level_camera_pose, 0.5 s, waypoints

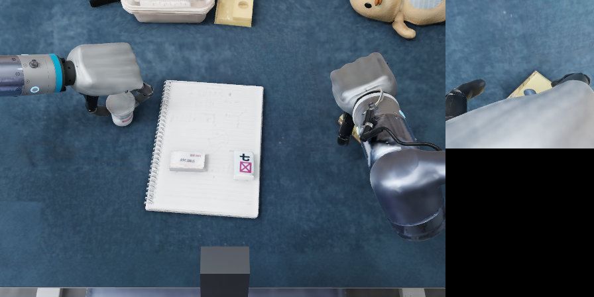R 216 617 383, 7 100 6, 14 -7 99, 83, tips 17 68 137, 21 137 151, -9 77 97, -18 85 78, -40 99 85. L -173 662 432, 1 100 0, 91 -1 42, 44, tips -18 87 114, -4 126 140, 9 86 83, 29 82 78, 45 94 67. Camera 705, 1 89 46, 100 -1 0
R554654346507600506514493599083t500500500i500500500m500500500r500500500l500500500 L457666358501600500591499542044t500500500i500500500m500500500r500500500l500500500

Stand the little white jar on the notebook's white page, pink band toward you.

R558656347506600504529494596090i500499500 L457665358501600500591499542068t500495506i499508502
